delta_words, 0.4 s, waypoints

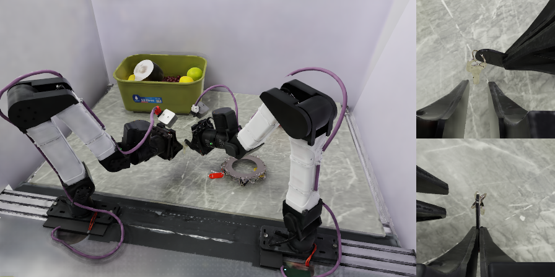R -55 627 751, -72 36 59, 63 0 78, 2. L -103 619 741, 60 23 77, 79 0 -62, 18. Camera 705, 0 62 78, 100 0 0

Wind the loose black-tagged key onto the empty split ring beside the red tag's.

R right 0 tipaway 0 close 2 L right 1 up 6 away 2 tipaway 1 ccw 1 tipright 1 close 1
